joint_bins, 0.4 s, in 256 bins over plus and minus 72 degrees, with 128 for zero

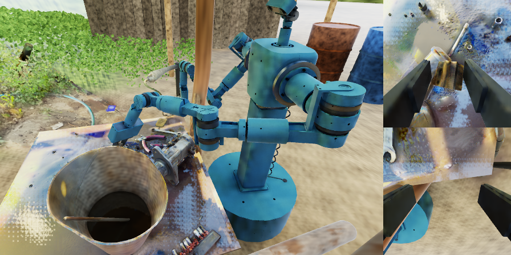R joints 129 -87 73 105 19 -139 -154, 384 -422 132, 1 -1 -100, 1 -100 1, 72. L joints 6 109 6 -23 -80 54 2, 738 35 197, 47 -20 -86, -69 -68 -22, 37. Camera 476 858 835, -9 -82 -56, -99 11 0

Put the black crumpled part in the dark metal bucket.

128 128 128 128 128 128 128 255 113 124 129 124 129 144 135 0
